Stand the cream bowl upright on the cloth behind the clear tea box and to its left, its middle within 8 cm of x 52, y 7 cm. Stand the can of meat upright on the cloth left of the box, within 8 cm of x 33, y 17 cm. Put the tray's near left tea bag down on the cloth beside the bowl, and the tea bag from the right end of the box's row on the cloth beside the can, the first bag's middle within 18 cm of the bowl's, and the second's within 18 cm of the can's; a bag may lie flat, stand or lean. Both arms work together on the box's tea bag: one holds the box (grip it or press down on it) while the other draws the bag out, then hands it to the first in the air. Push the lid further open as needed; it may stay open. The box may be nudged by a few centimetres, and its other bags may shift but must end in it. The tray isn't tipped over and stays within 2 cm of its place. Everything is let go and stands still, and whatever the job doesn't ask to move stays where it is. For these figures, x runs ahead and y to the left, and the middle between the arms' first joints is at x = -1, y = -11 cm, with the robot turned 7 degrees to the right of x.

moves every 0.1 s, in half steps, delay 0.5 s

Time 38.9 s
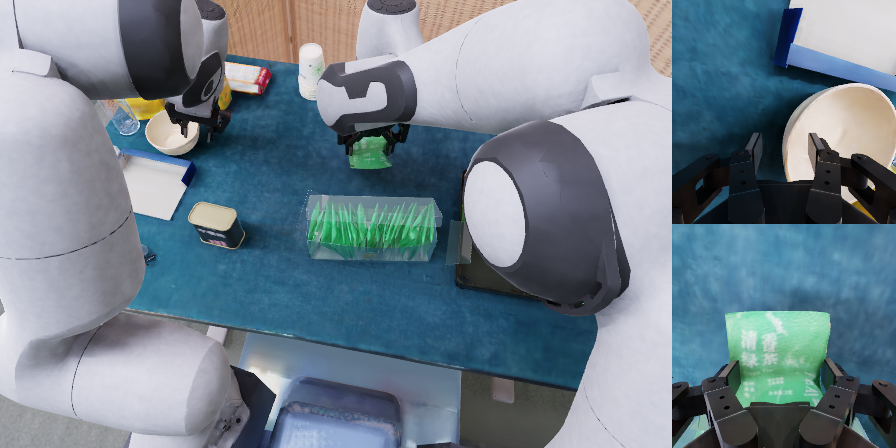C562 R516683386497600499600503507070e547561288 L420694408469595500405469501042e445557322

R508542523502498491500
R510540521502498491500
R510538521500498492500
R508536521500500492500
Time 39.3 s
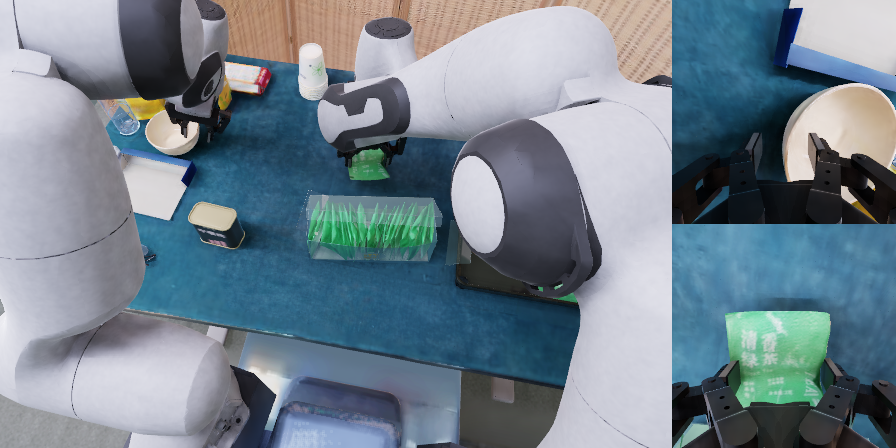C562 R516692386497600498600503508070e547565292 L420694408469595500405469501042e445557322

R508536521500500492500
R510536521502500491500
R510536521502500491500
R510530519502500491500
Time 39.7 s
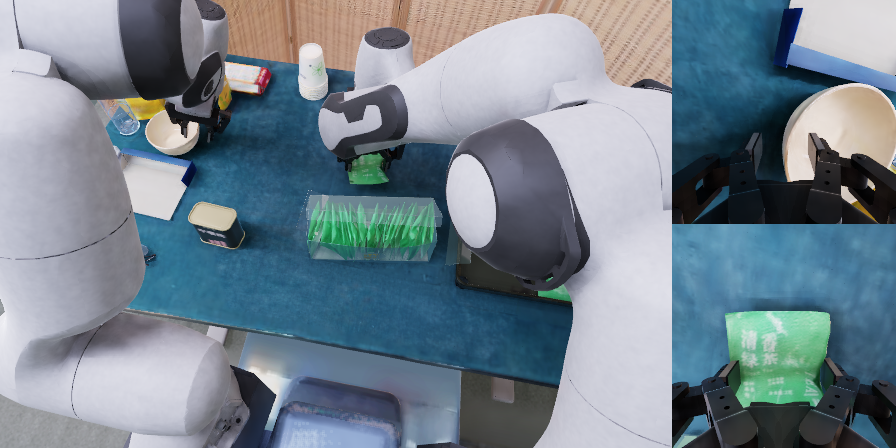C562 R516696386497600499600503508070e547568294 L420694408469595500405469501042e445557322

R510526519502500491500
R510520519502500491500
R510518519502500491500
R510518519500500492500
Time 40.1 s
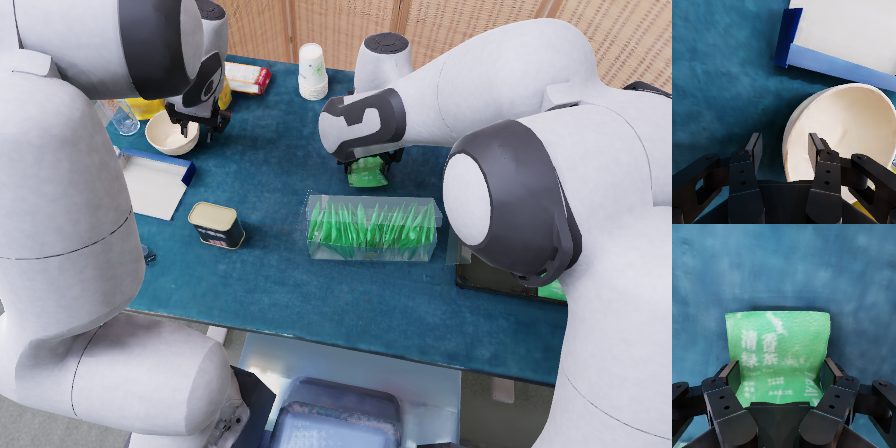C562 R516699386497600498600503508070e547569295 L420694408469595500405469501042e445557322

R509518517500500492500
R507516515501500494500
R502512510
R499506504
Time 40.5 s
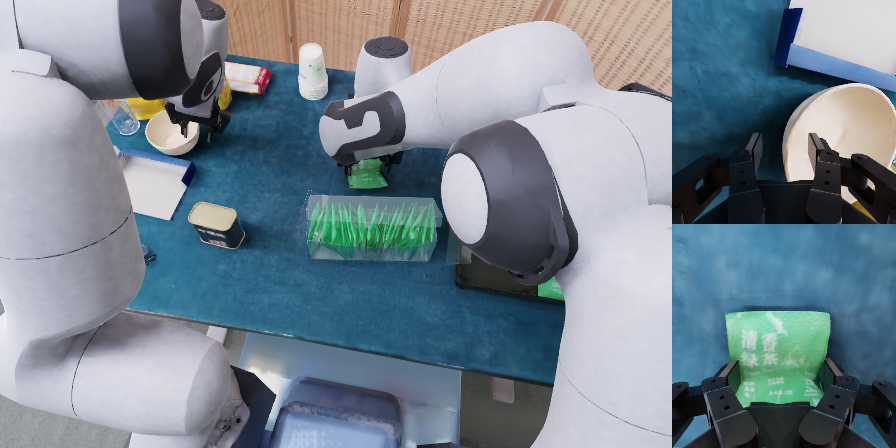C562 R516700386497600499600503508070e547570295 L420694408469595500405469501042e445557322

hold
hold
R501498496
R503498495
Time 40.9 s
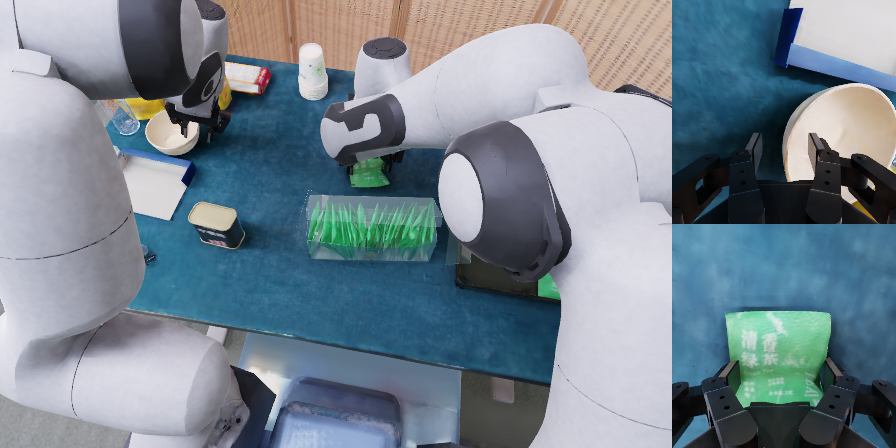C562 R517702388499600500600501508070e546571296 L420694408469595500405469501042e445557322

R503498495
R501496496
R502496498
R502496498
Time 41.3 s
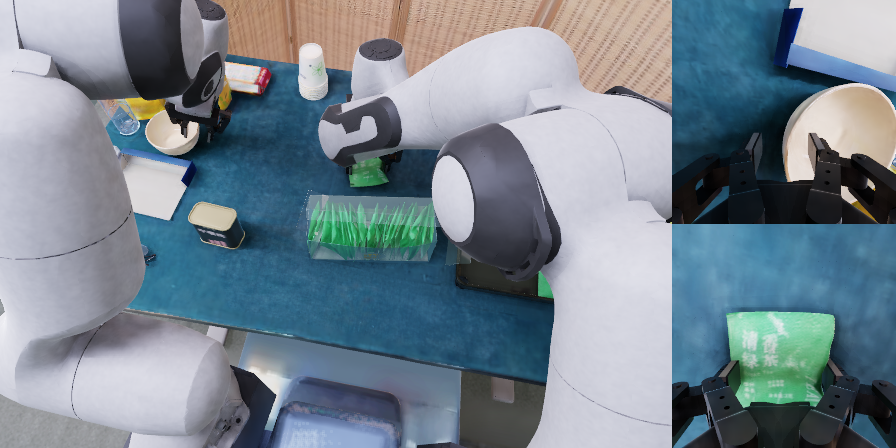C562 R516703389500600500600500508070e545573297 L420694408469595500405469501042e445557322

R502496498
hold
hold
hold
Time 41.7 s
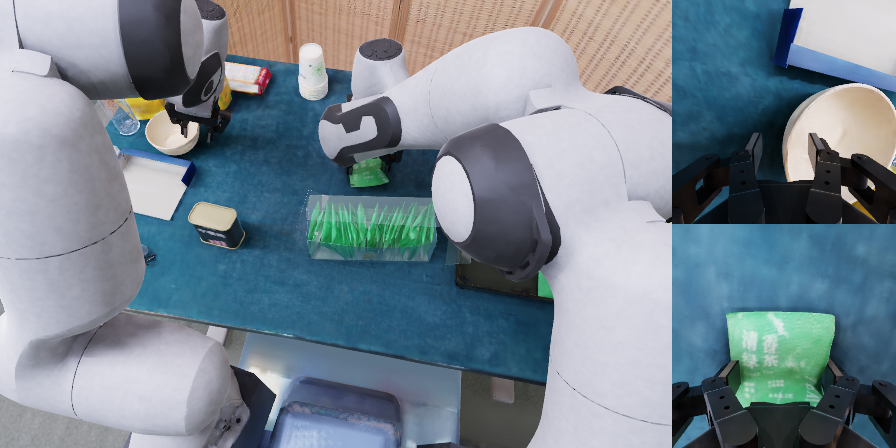C562 R517703389501600500600500508070e545573297 L420694408469595500405469501042e445557322

hold
hold
hold
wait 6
R497502496
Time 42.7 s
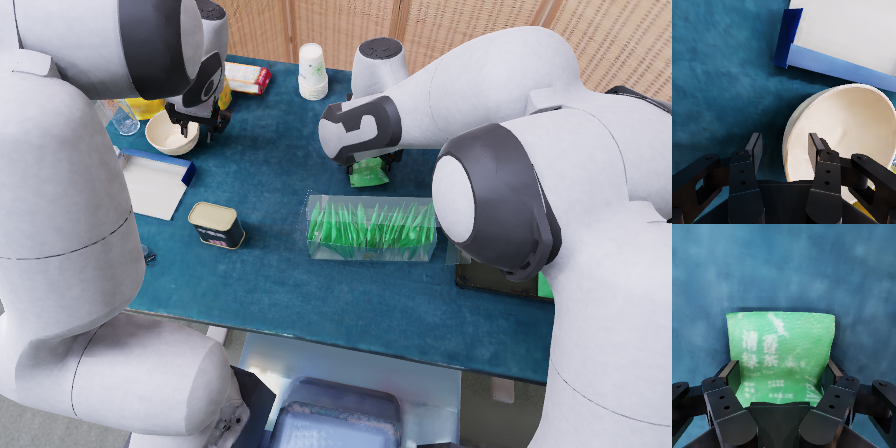C562 R517702389501600499600499508070e546572297 L420695408469595500405469501042e445557322

R497504496500498500515
R497508496500498500515
R498510498500498500512
R498514498
R498516500
R496518503
R497520505
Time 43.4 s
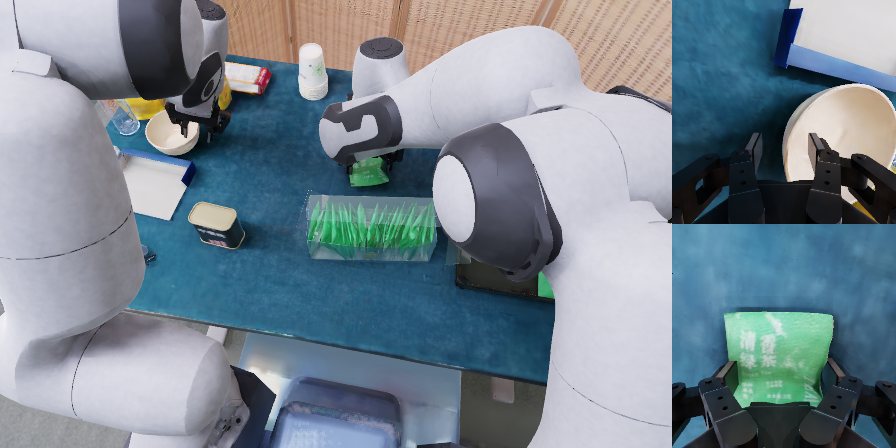C562 R517702389501600499600499508078e546572297 L420695408469595500405469501042e445557322

R497522507
R497524507
R495524507
R496522509
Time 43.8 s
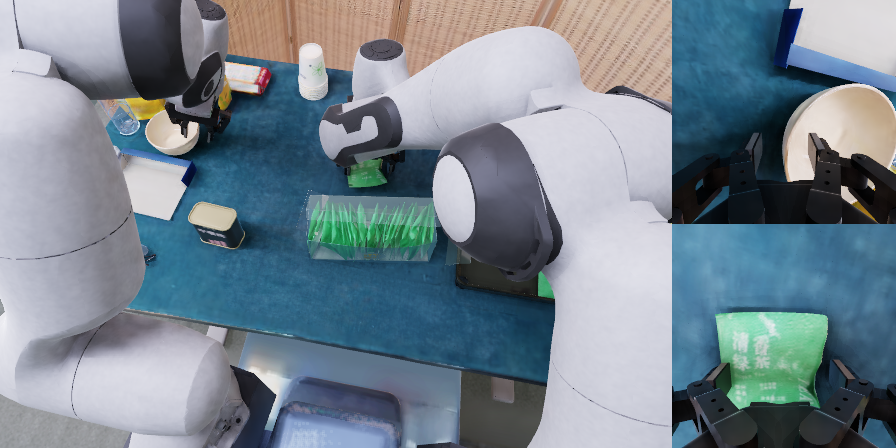C562 R517703388501600499600499508085e546572297 L420695408469595500405469501042e445557322

R496522509
R496522509
R496522509
R496522509
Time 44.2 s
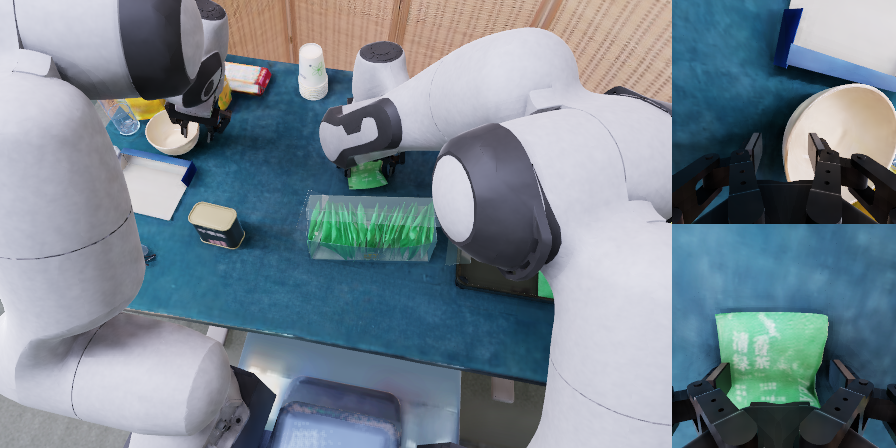C562 R517704387501600498600499508085e546573297 L420695408469595500405469501042e445557322

R496522509
R496520509
R500500500500500500500
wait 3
R498496500
R494492499
R494478499
R494464499
R494452499
R495440497
R497448494
R497460493
R498474490
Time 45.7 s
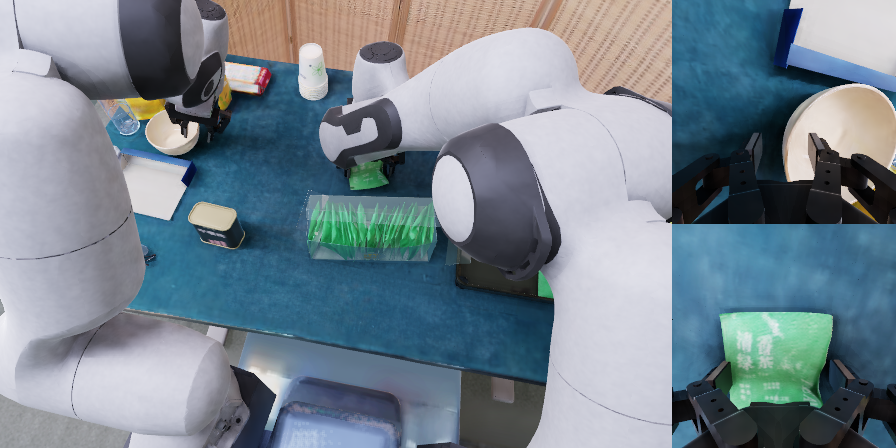C562 R517704388501600498600499508085e546572297 L420695408469595500405469501042e445557322

R498484488
R498488490
R500492492
R501494496
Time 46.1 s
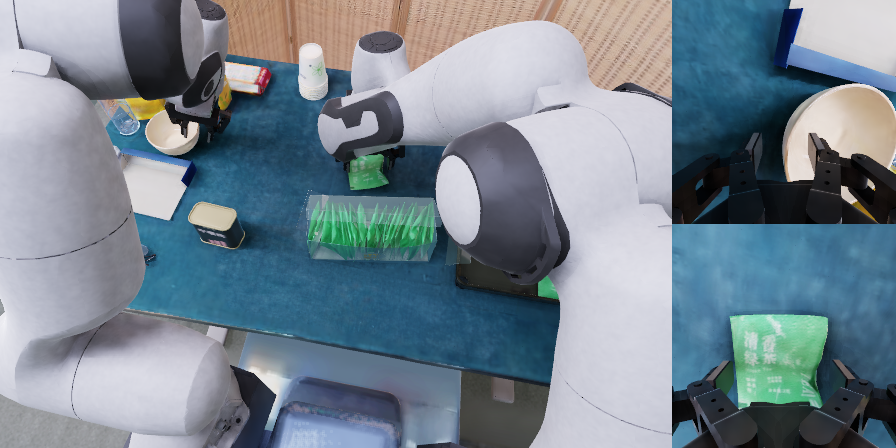C562 R517699389501600499600499508085e546570296 L420695408469595500405469501042e445557322

R502496498
hold
hold
hold
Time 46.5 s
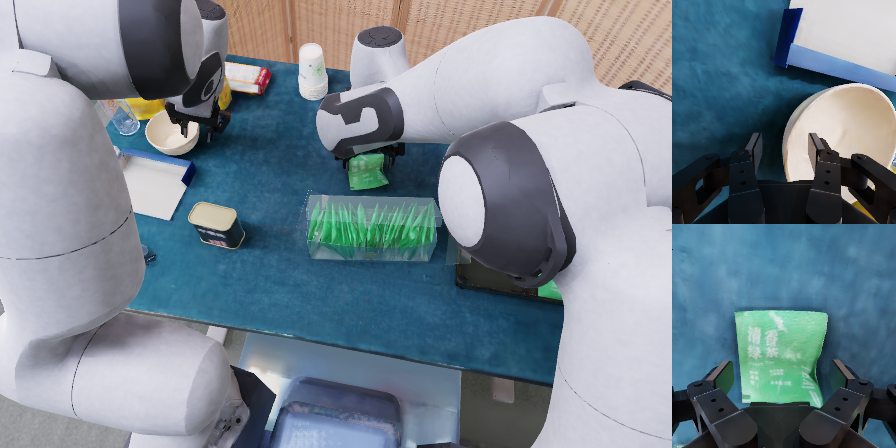C562 R516697388501600498600499509085e546569295 L420694408469595500405469501042e445557322

hold
hold
R498472502 L500500500500500500460
R498442502 L500500500500500500460
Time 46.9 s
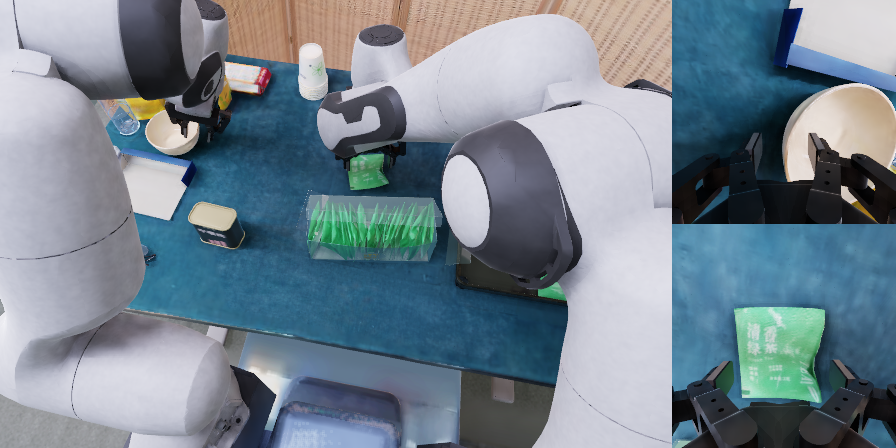C562 R517696387501600498600499508085e546568294 L420694408469595500405469501042e445557322

R498414502 L500500500500500500461
R500396502 L500500500500500500471
R500392500 L500500500500500500481
R500396498 L500500500500500500490
R498402490 L500502500500500500494
R499406484 L500502500500500500494
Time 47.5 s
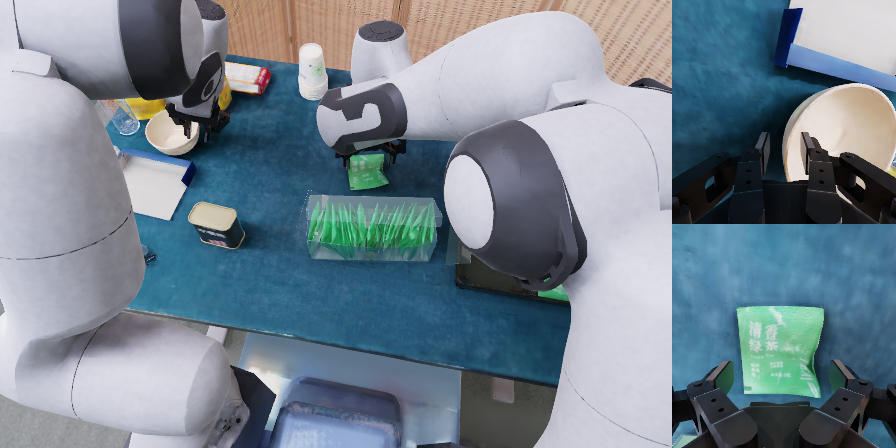C562 R517693387501600498600499508085e547567293 L420694408469595500405469501024e445557322

R500408480 L500502500500500500494
R504414465
R507420450
R511428437
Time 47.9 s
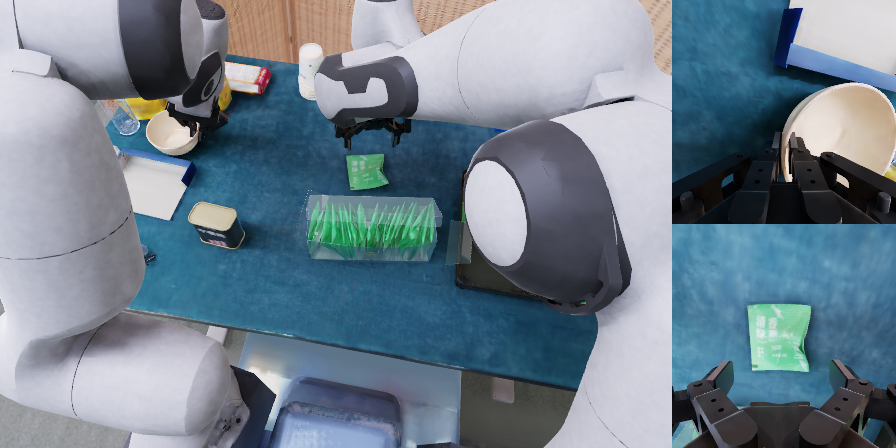C562 R517676388502600499600498508085e548560287 L420694408469595500405469501006e445557322

R513442420501502504500
R516456410501504504500
R518466401
R519480397501506504500
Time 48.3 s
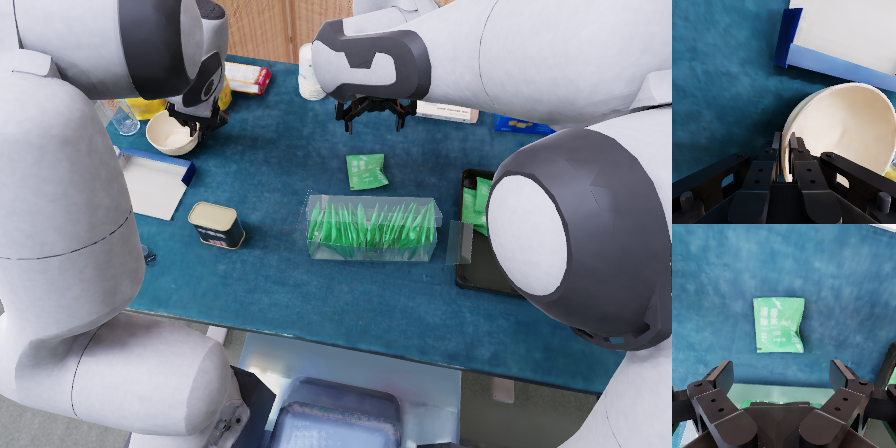C562 R517662385502600499600498507085e549554280 L420694408469595500405469501006e445557322

R519490397503506504500
R518496399505506503500
R518502399507506503500
R516504401507506505500
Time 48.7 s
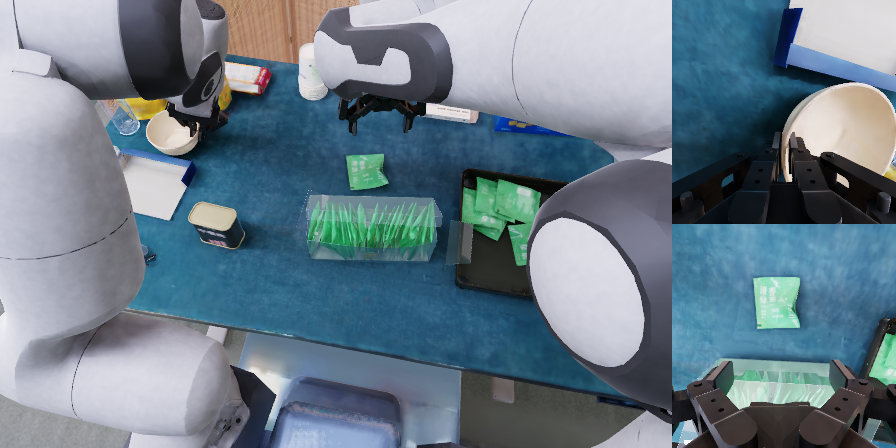C562 R519654375502600498600498506085e551547270 L420694408469595500405469501006e445557322

R517502405507506505500
R512500433507506505500
R510498443509506504500
R506498454509504504500
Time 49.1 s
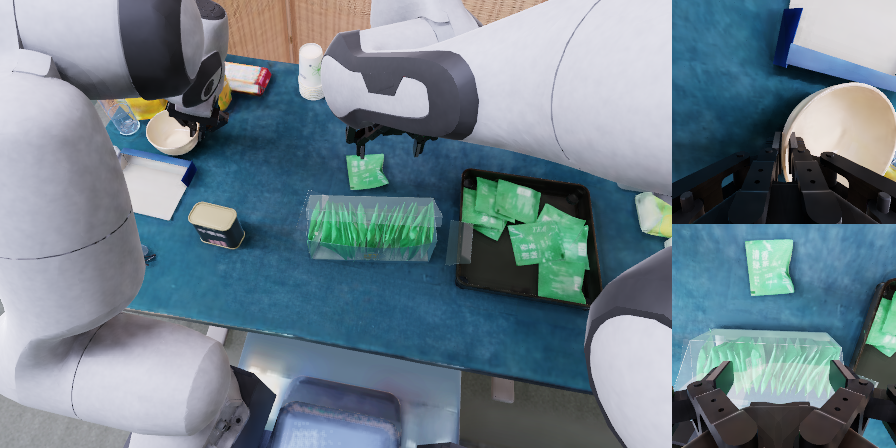C562 R522652360502600496600498504085e552541257 L420694408469595500405469501006e445557322

R504500458507504505500
R502500465507504505500
R501498471507504505500
R497498482507502505500
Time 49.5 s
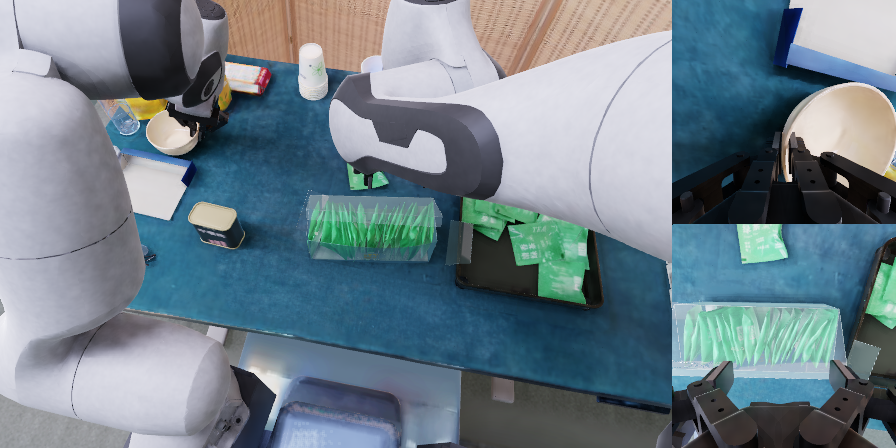C562 R525653346502600496600498502085e553538245 L420694408469595500405469501006e445557322

R496496489507502505500
R494496491507502505500
R494498491505502505500
R492498491505502505500
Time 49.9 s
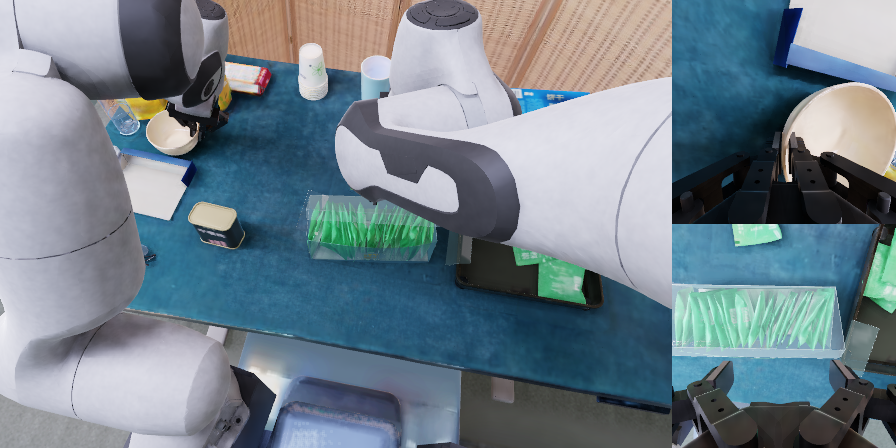C562 R526653339502600497600498500085e554537238 L420694408469595500405469501006e445557322

R492498491505502505500
R491496498507502505500
R490496502507500505500
R489496506507500505500
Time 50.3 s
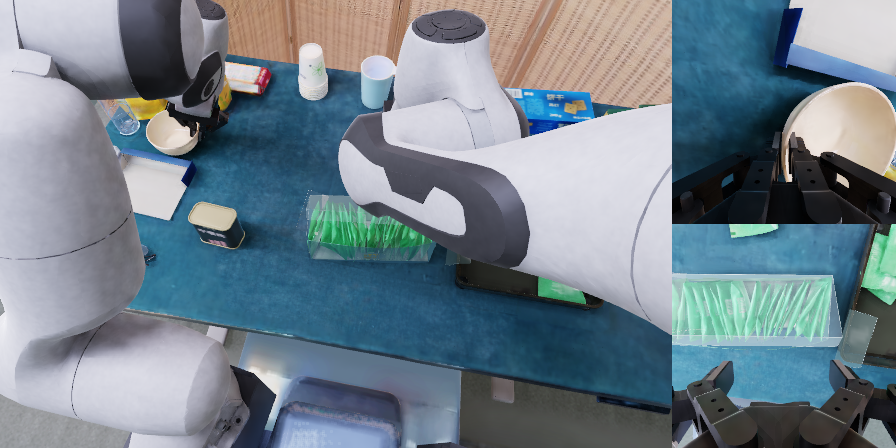C562 R527653335502600497600498499085e554537234 L420694408469595500405469501006e445557322

R487496508505500505500
R488496510505500505500
R488496510505500505500
R489498508
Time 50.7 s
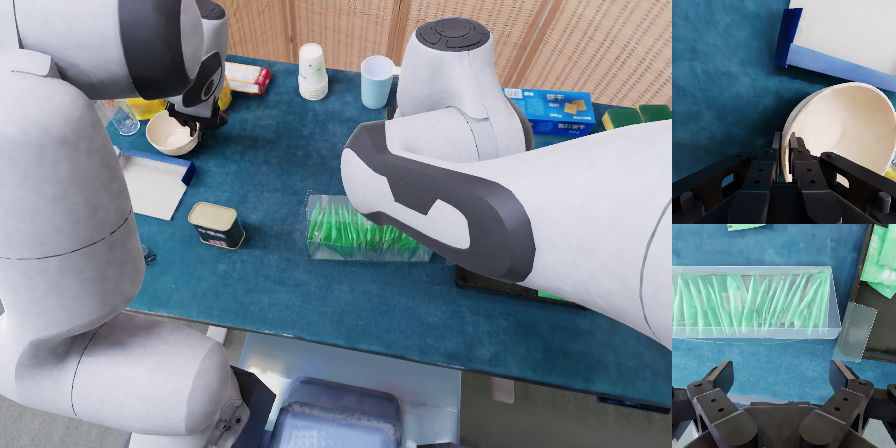C562 R528654333502600497600498499085e554537232 L420694408469595500405469501006e445557322

R491498506
R494500501
hold
hold
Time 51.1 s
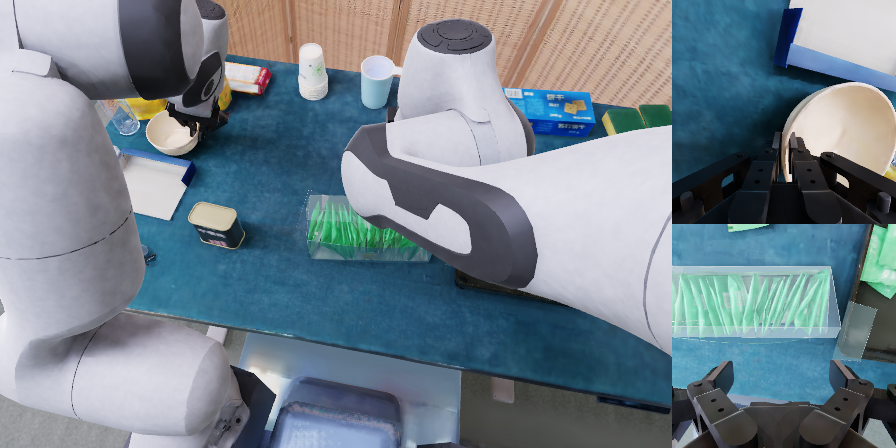C562 R528653333502600498600498498085e554537231 L420694408469595500405469501006e445557322

hold
hold
hold
R501528496500500500460 L502482502
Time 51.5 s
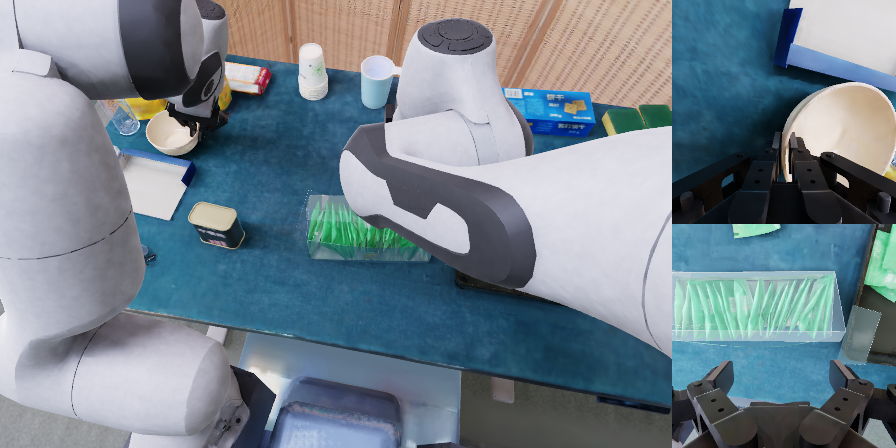C562 R527653334500600500600500498085e554537231 L420694408469595500405469501006e445557322

R502558489500500500460 L507462503
R502560489500500500460 L507460503
R500576488498500500460 L513432504
R498584488498500500460 L517402505
R497570493498500498460 L515400503
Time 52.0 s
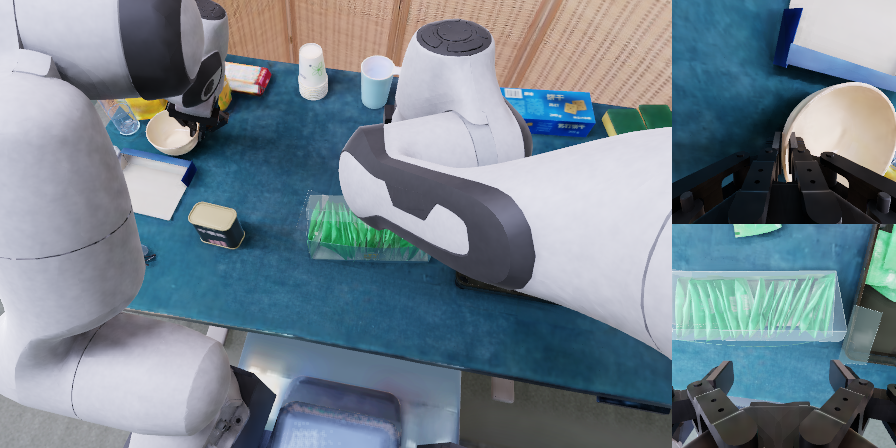C562 R526653334500600500600500498083e554537232 L420694408469595500405469501006e445557322

R495576497498500498460 L531392500502496500494
R494578503498500498465 L546392493
R495562507498500498475 L541412490
R497528525498500498484 L548432487500484498494
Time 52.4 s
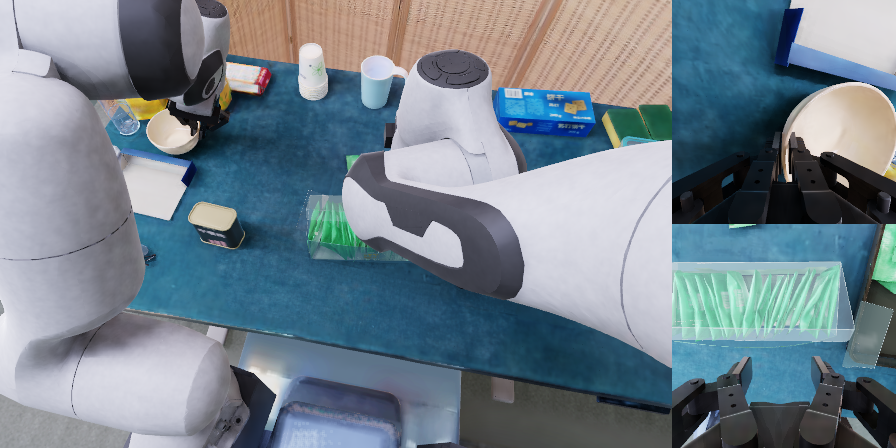C562 R527661332500600501600500498049e554537234 L421693409469595500405469501006e445556321

R498492543499498496493 L550450484500472498494
R499462559 L564464484500462498494
R500446567 L579470485499460496494
R507444570 L591474487499458496494
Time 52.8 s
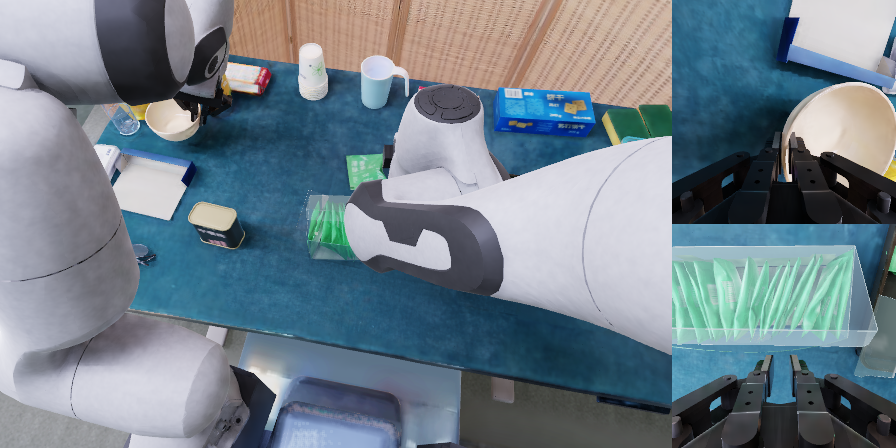C562 R527671330499600501600501498011e553537240 L425682410468595500405468500006e445552316

R512446573495500495499 L595476488499456496494
R514454577495500495499 L594480490500456498494
R515464581493498495499 L592482493500456498494
R514478587493498495499 L591484495500456498494
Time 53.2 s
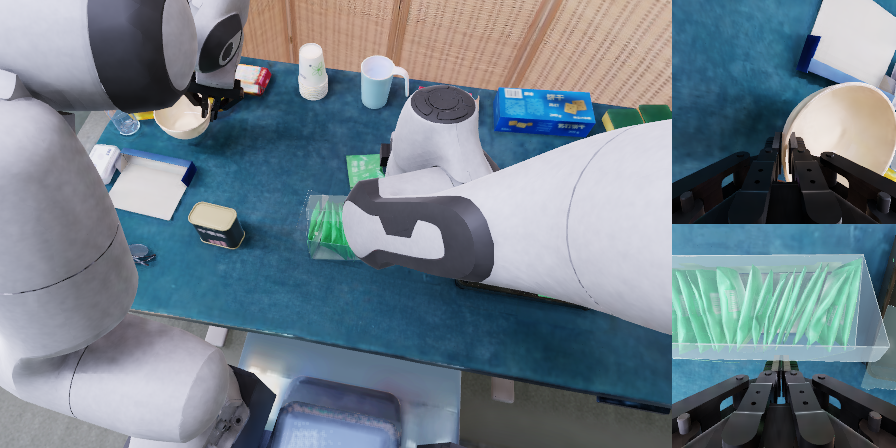C562 R526671334498600502600502499001e553538243 L432678408468595496406468487006e447550314

R513490591493498493499 L591484495500456498494
R513502589493498493499 L593484495499456496494
R512510583493498493499 L593482495499456496494
R511514569493498493499 L595482494497456496494
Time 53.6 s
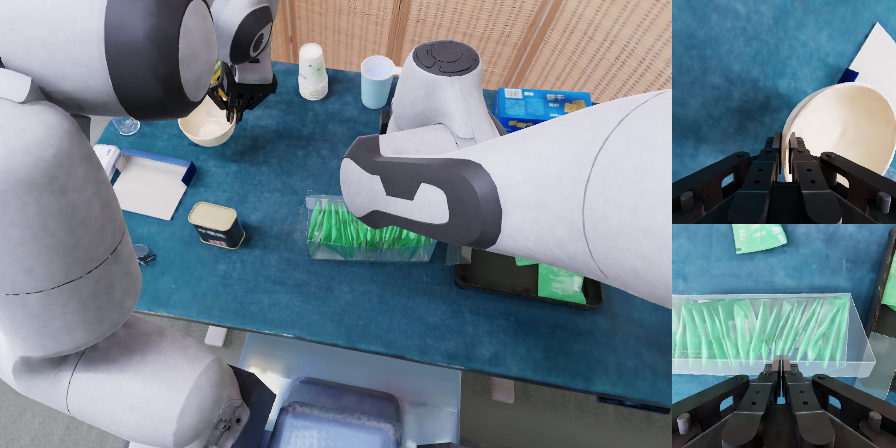C562 R525662342498600503600503498001e553538244 L446677405470595489411468467006e451551314

R513514557493498493499 L595482494497456496494
R517516523493500493499 L595482496497456496494
R522516496493500493499 L595482496499458496494
R534522463493502493499 L581486497499460496494
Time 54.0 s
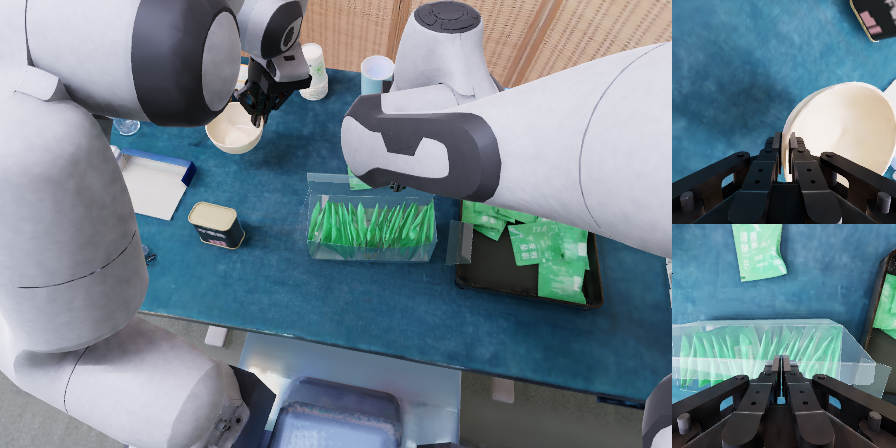C562 R526659353498600503600503498001e553539250 L460678404473595484421468448006e455553315

R543528439494504491499 L567488498497464496494
R544528433496504491499 L549488499497470496494
R547526426499506492499 L537512503497482496494
R546520430500506492499 L531530502497490496494
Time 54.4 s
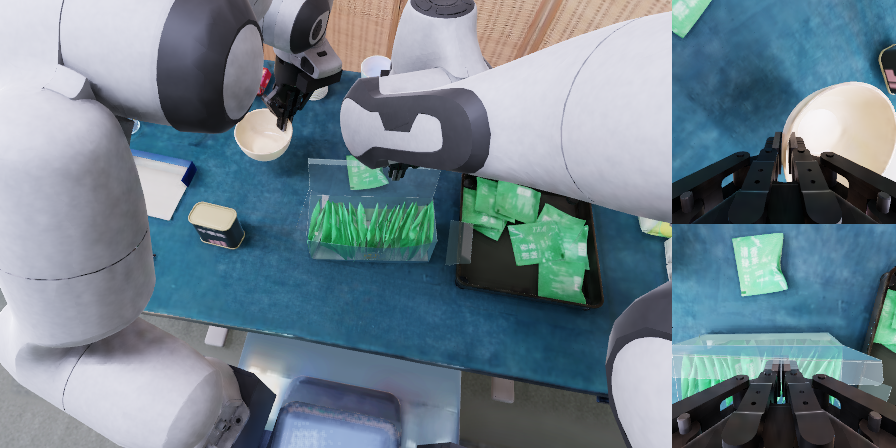C562 R526660358498600502600502498001e553541255 L473678402477595478434469432006e459555317

R543518435502508491499 L529542503497496494494
R534510455503506493499 L525530505499498494494
R530508464503506493499 L520526510501498494494
R527506470503506493499 L517518515503498493494
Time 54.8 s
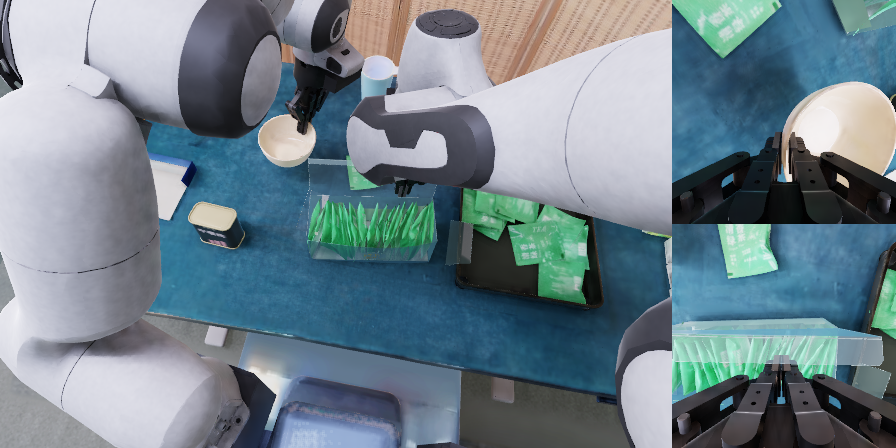C562 R529665351499600499600501497001e553540253 L482680401481595475447469421006e462558319

R526506475503506493499 L515514515503498493494
R524506477503506493499 L515510515505500493494
R523506481501506494499 L515506515502500491494
R522504486501506494499 L517502513502500491494
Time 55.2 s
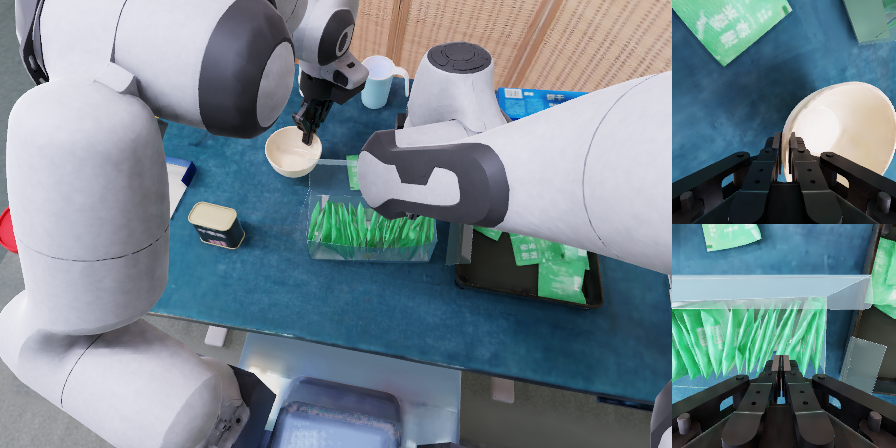C562 R533668342500600498600500496001e554538248 L484687399480594472450466421006e464561322

R520504488501506494499 L517502513502500491494
R521504490501506494499 L515502514502500491494
R521504490501506494499 L515502514502500491494
R519502492503504493499 L515500514502500491494
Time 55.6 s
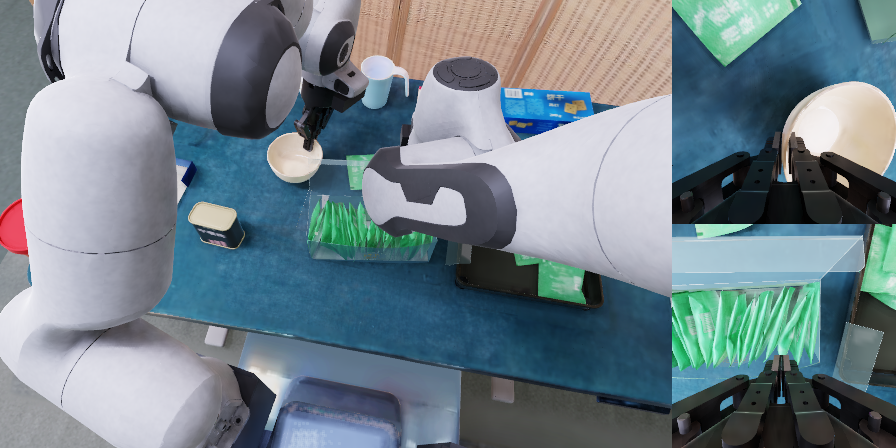C562 R535669338501600499600499495001e554538245 L484692399480594472450466420006e466563324

R518500497503504495499 L515500514502500491494
R516500499503504495499 L515500514502500491494
R514498501501504496499 L515500514502500491494
R514498501501504494499 L515500514502500491494
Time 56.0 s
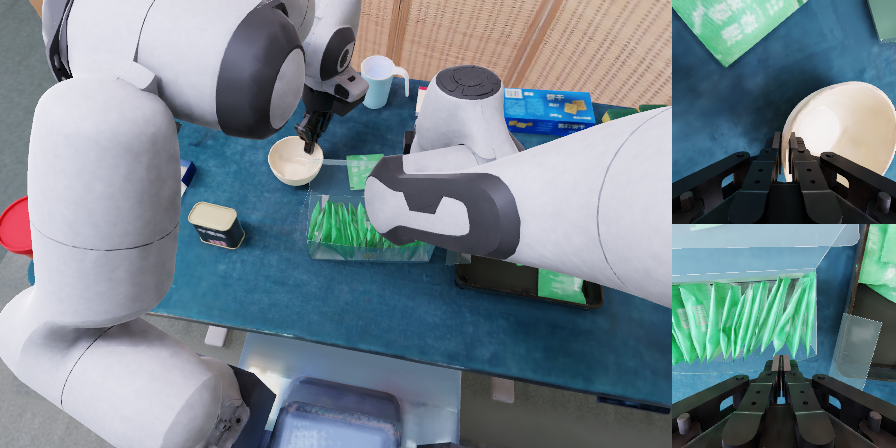C562 R536670335501600498600499494001e554538243 L485695399480594472450466420006e466565324

R513500504501504494499 L512500512503500493494
R511500502 L508498511503500493494
R506500501 L503498507
L501498504
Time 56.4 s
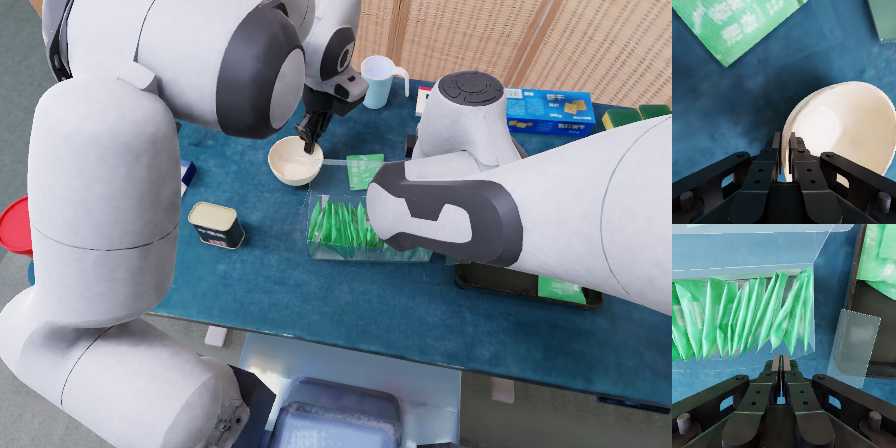C562 R536670334501600499600499493001e555537242 L485695399480594472450466420006e466565324

hold
hold
hold
hold
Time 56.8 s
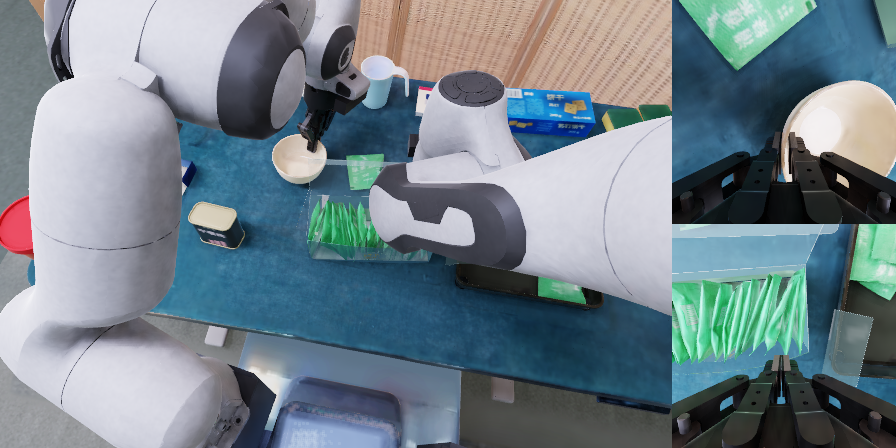C562 R538670335503600500600497492001e555537242 L486695401483595474450469419006e466565325

hold
hold
hold
L498498500500502502526
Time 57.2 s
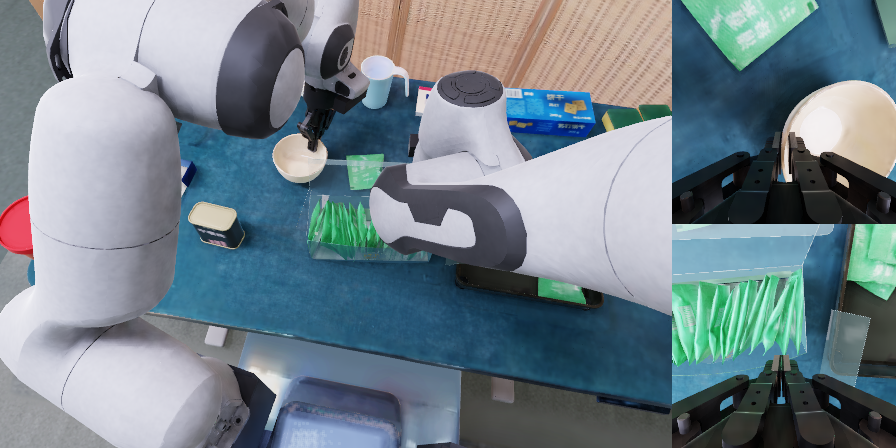C562 R538670335504600500600496491001e555537242 L487695401484595474449469419006e466565325

L498498500500502502526
L498498498500500502524
L497498496498500502515
L497498496498500502506
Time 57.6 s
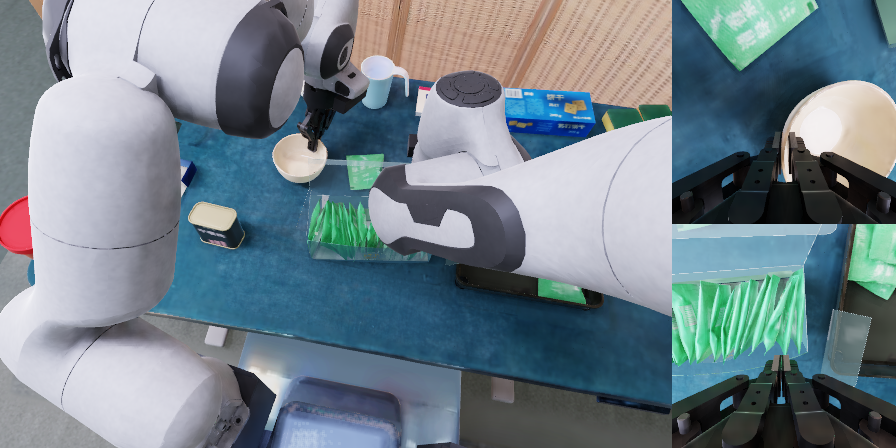C562 R538670335504600500600496491001e554537242 L487695401484595474449469419006e466565325

L497498496
L497498496
L497498496
L497498496
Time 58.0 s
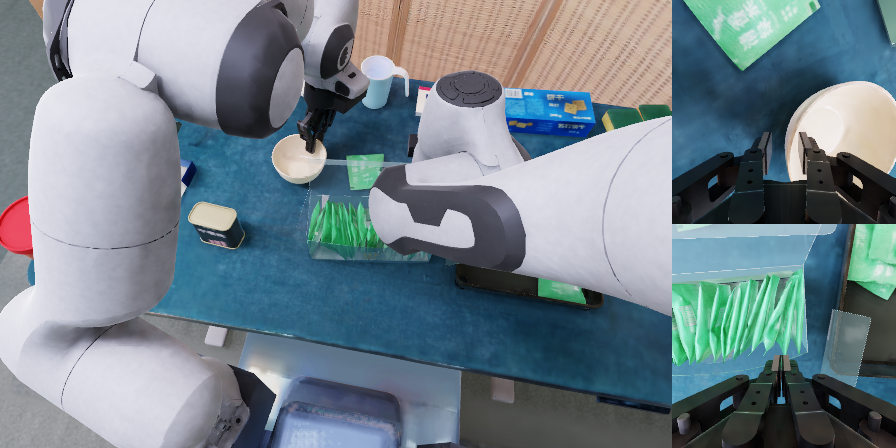C562 R538670335504600500600496491001e554537242 L487695402484595474449470419029e466565325

L497498496
L497498496
L497498496
L503474504
L508450511
L507422517503496495500
L504402520506494491500
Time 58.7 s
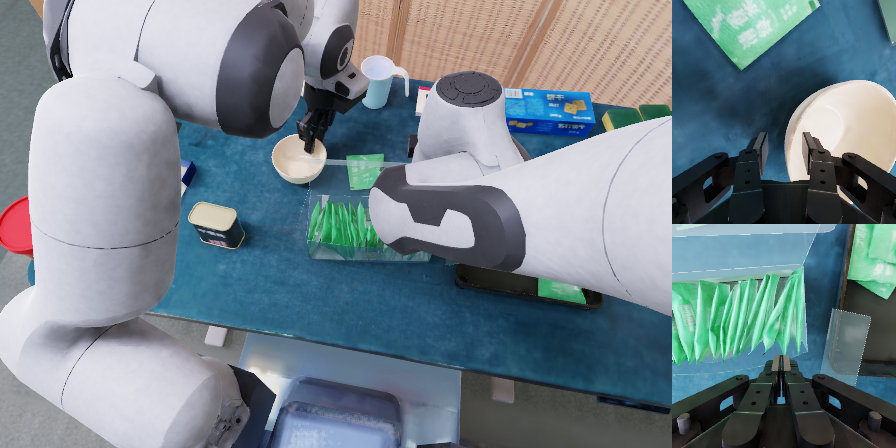C562 R538670334504600500600496491001e554537242 L487695402484595474449470420032e466565325

L483384509518482476500
L463372499526472463500
L444374472534464451500
L431378448539462446500
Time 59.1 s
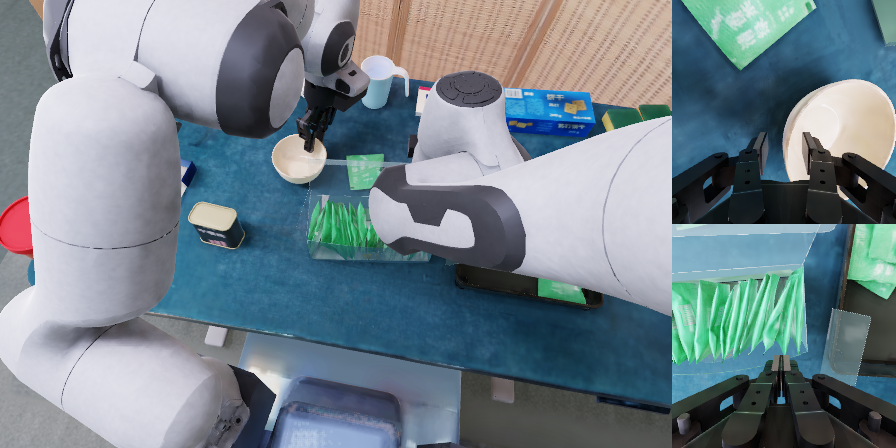C562 R538670334504600500600496491001e554537242 L487693402483595473449469420032e465564324

L428404398524466455500
L430430354507474462500
L439458328494482471500
L446476323491486475500
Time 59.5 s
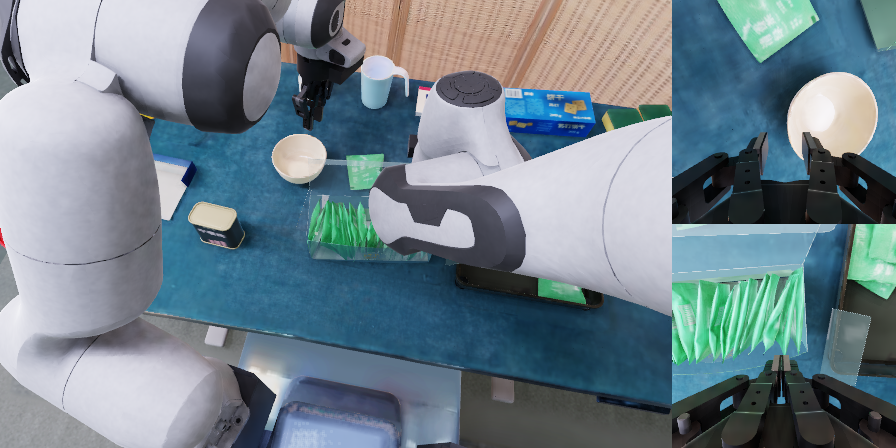C562 R538670334504600500600496491001e554537242 L486678407494598480453480414032e460557318

L448486321490488478500
L448486319488488478500
L451484318485488476500
L454482319485486476500
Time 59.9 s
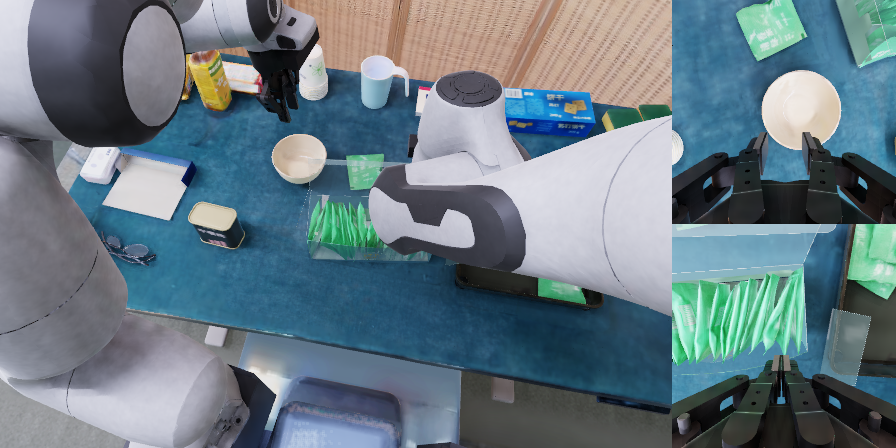C562 R538670334504600500600496491001e554537242 L475665397517598489466495406032e448544301

L483486322490490479500
L509490323497492482500
L557500337501494486500
L592508350506496489500
